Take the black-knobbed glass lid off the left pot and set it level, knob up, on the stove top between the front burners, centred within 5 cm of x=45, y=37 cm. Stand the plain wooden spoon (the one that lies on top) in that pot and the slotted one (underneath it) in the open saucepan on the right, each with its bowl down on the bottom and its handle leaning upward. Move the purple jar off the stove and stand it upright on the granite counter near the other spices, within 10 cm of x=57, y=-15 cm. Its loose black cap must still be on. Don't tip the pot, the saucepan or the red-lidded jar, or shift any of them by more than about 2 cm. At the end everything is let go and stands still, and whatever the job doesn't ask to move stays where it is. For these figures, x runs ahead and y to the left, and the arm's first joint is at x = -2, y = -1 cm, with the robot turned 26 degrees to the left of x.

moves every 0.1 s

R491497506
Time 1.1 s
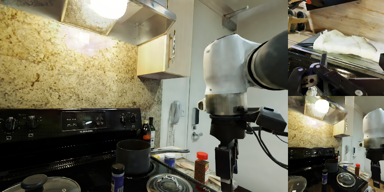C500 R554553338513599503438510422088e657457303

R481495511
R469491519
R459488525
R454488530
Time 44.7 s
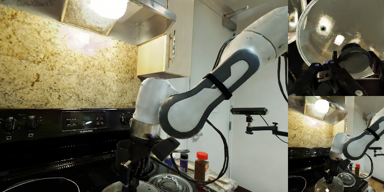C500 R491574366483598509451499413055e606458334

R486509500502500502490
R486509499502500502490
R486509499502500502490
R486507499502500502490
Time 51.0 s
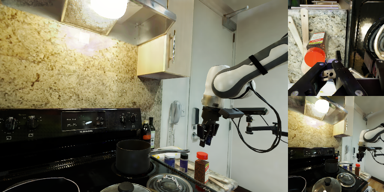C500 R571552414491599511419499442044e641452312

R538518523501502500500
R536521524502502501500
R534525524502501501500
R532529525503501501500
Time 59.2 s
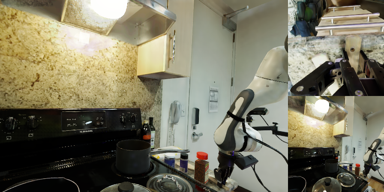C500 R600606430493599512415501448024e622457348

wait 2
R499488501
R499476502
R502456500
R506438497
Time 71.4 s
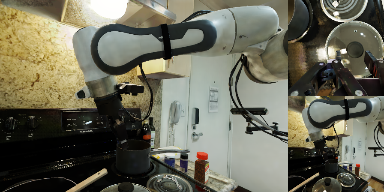C500 R484541368530592526542511410045e581472334

R543501528499511502500
R543501528499511502500
R543500528499511502500
R542500528499511502500
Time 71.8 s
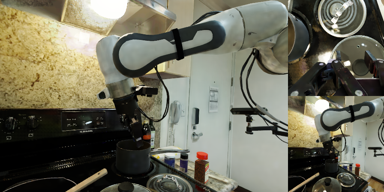C500 R498541378532593520529510405045e591465336

R541500528499510502500
R540500528499510502500
R539500528499510503500
R538500528499510503500
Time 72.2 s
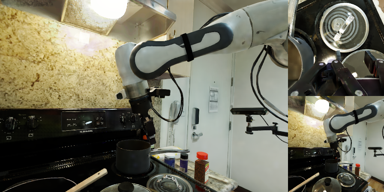C500 R510542387532594515518509402045e599461336

R538499527499511503500
R537499527499511503500
R536499527499510503500
R536499528499510503500
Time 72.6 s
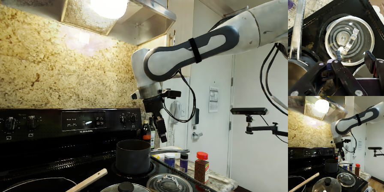C500 R521542395532594511508509401045e605458336

R536499528499510503500
R535498528499510503500
R534498528499510504500
R534498528499509504500
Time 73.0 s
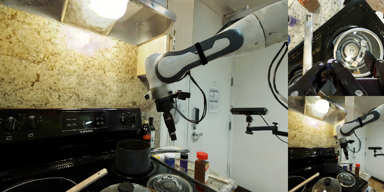C500 R534543405530595505494507400045e612456336

R534498528499509504500
R534498529499509503500
R533498529499508503500
R533498530499508503500
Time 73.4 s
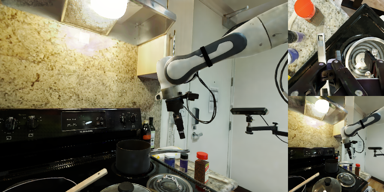C500 R546543413528596501482507402045e616455336

R532498530499508504500
R532498530499508504500
R532497531499507504500
R532497531499507503500
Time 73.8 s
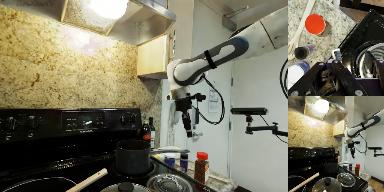C500 R557543422525597498470505405045e619454336

R532497531499507503500
R532497532500507503500
R532497532500507504500
R532498532500507504500
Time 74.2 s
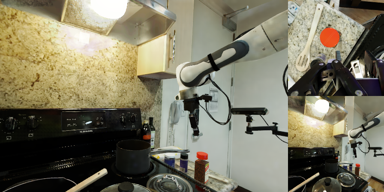C500 R569544431522597495460505409045e622454338

R532499532500507504500
R532502531500507503500
R532505531500507503500
R532511529499507503500
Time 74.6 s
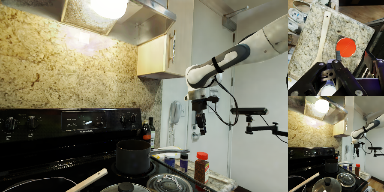C500 R581545438519598493449503414045e624454339

R531516528499507503500
R530523526500507503500
R529528525500506502500
R526533520500505502500
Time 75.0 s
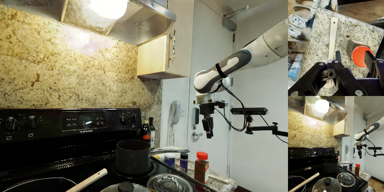C500 R591550443515599491441502419045e625454341

R524536517500505502500
R520539513500504502500
R519541510500503501500
R516541507500502501500
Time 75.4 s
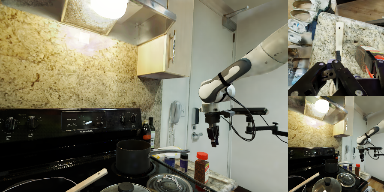C500 R599561445512599490435500424045e626455343

R512538505500501501500
R509531505
R506525506500500500500
R505520507
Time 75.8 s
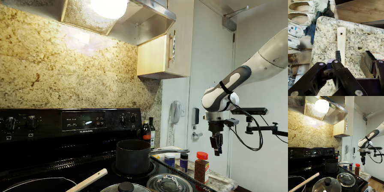C500 R603573443510599489432499427045e625456345

R504517508
R503514509501499500500
R502512509
R501509510
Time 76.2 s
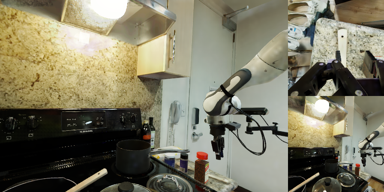C500 R604577442510599490431499428045e625456346

R501508510
R501508510500499500500
R502509510
R502509510
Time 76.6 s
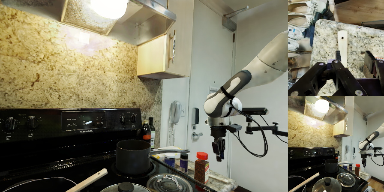C500 R605579442509599490430499429045e625456346

R501507511
R500504511
R499502511
R498501511
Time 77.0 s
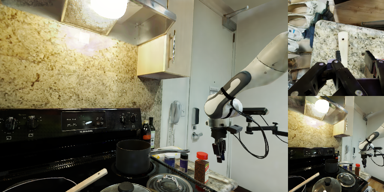C500 R606580442509599490430499429045e625456347

R498501511
R498501511
R499501511
R499500510
R498500508
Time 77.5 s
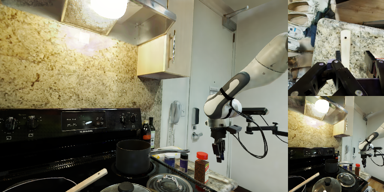C500 R606581444509599490431499428045e624457348

R498499505
R498499501
hold
R500499497
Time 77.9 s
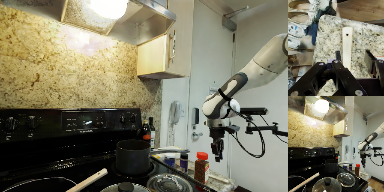C500 R605581445510599491432500427045e623457349

R501498497
R501499497
R501499497
R501499497
R500498497
R500498498
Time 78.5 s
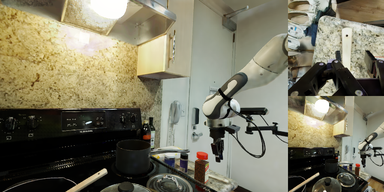C500 R605581445510599490432500427045e623457349

R500498499
R500498499
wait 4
R501509498
R501519497
R503532495
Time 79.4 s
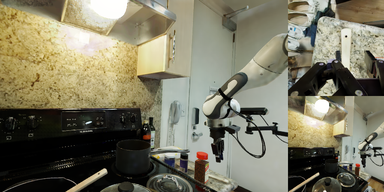C500 R605582444510599489431499427045e623458349

R503543496
R504549498
R504548500
R504541501
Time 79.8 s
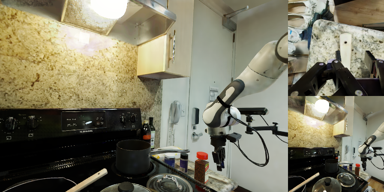C500 R606591442510599488431498428045e621459353

R503535502
R503529503
R503525503503499500500
R502523503503499501500
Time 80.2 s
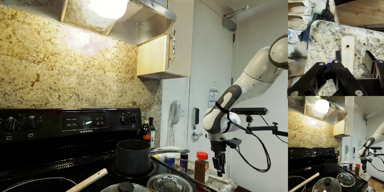C500 R607598441511599488431499428045e619461356

R502521502
R502517502
R502517502
R502517502
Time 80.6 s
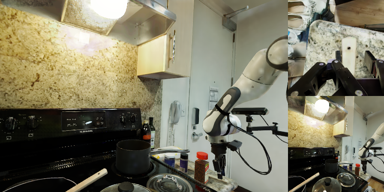C500 R607601441511599488431499427045e618462357

R502519502
R501518502
R501515502
R501512502
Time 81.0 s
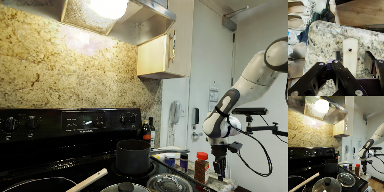C500 R607603441511599488431499427045e617463358

R500510503
R500510503
R500510503502499501460
R500509501501499500460
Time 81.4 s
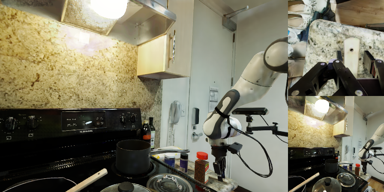C500 R607605442510599489432499427037e617463359

R500506501501499500460
R500503501501500500468
R500501500500500500475
R500500499500500500475
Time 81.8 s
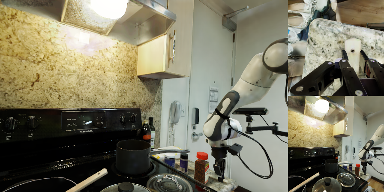C500 R607606442510599490432500427025e617464360

R500500499500500500475
R499489500
R498478501
R497458506
R495438510
R495420513
R497411515
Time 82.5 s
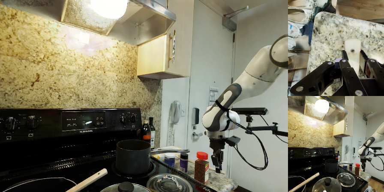C500 R605596445508599491432499427025e620461356

R498408515
R500410515499500496490
R491420513499494493490
R482430510499488490490
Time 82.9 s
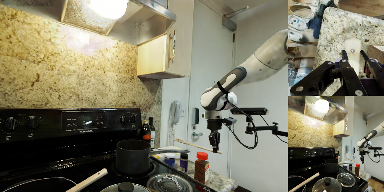C500 R603571450508599492434499425025e624457349

R471446506500482488490
R465459503500478487490
R465468502501476487490
R466472504501476487490
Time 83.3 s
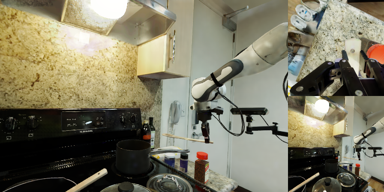C500 R591559452517598496451505413025e621457347

R467475507502476487490
R466476510502476488490
R465477512502476489490
R464478514502476490490
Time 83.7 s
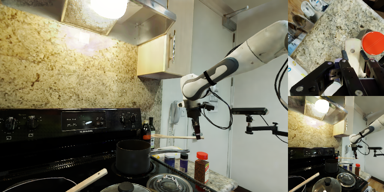C500 R578554453524597505476511404025e618458347

R464479516503476491490
R463479517503476492490
R462480518503476493490
R461480519504476494490
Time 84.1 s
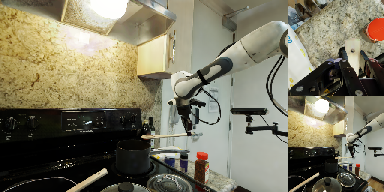C500 R566550455526596514502513401025e613459348

R460481521505476494490
R458481522505476495490
R457481522506476495490
R456481522506476496490
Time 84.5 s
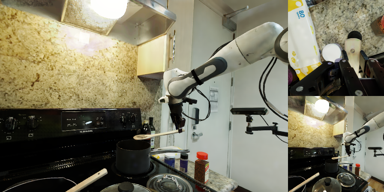C500 R551547459523594524530516406025e609461350

R456482520507477494490
R455482517508479492490
R457484510510484486490
R458486504513489481490
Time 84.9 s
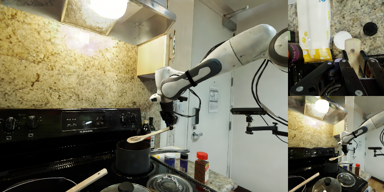C500 R538544461523591535551519416025e604464351

R463488497515494477490
R467488493516499475490
R472491493516502477490
R477492496515504480490
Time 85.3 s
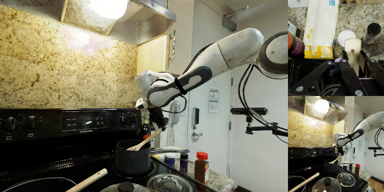C500 R527545456538580547562516423025e594469352

R482492499514505484490
R488491503512505487490
R491490504511505490490
R494488505510505491490
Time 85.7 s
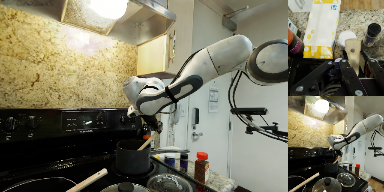C500 R522548454547572552563513424025e587475352

R495487504510505492490
R497486504509505493490
R497488503509505494490
R497488503509505494490
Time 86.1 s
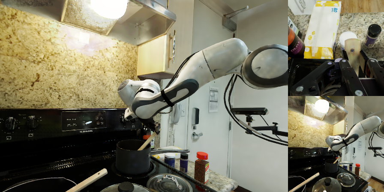C500 R520549454550568553564512424025e583477352

R498488503509504494490
R499488503508504495490
R500488503507504496490
R500488503507504497490
